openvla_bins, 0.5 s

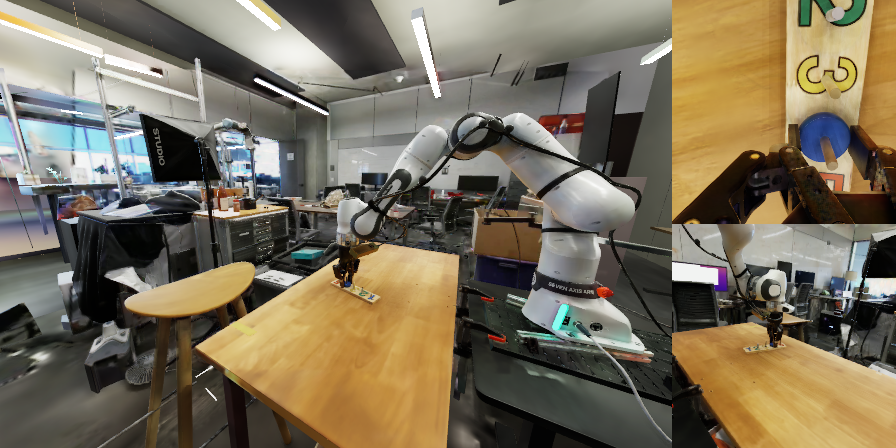R 42 241 895, -2 98 20, -71 13 -69, 38. Camera 442, 1 -98 -20

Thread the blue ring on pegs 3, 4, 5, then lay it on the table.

139 99 117 121 128 122 0
